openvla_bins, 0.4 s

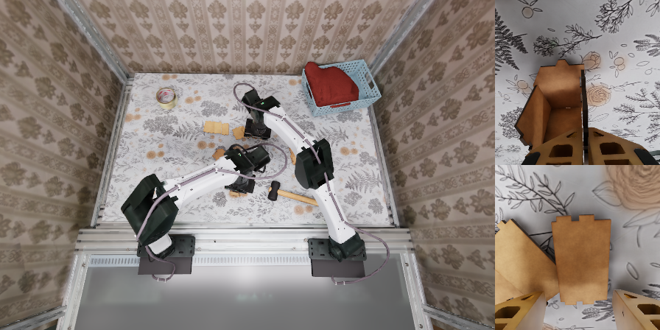R 32 -121 927, -12 26 96, 98 18 7, 44. L -26 83 802, -1 35 94, 97 22 -7, 2. Camera 850, 1 -33 -94

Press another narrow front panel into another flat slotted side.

133 133 129 126 125 129 118 128 128 129 128 128 128 0
